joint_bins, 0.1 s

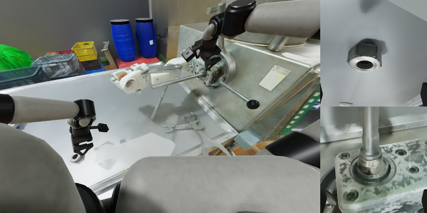R joints 35 147 87 -110 30 29 -78, 571 -155 354, 38 -16 -91, 88 36 30, 89. L joints -80 72 -106 -106 23 64 -40, 267 437 89, -28 36 -89, -79 -62 0, 88. Torso joints 678. Base. Camera 64 59 566, 70 0 -72, -1 -100 0

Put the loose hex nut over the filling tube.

128 128 128 128 128 128 128 253 139 128 137 139 137 128 131 225 128 128 128 128
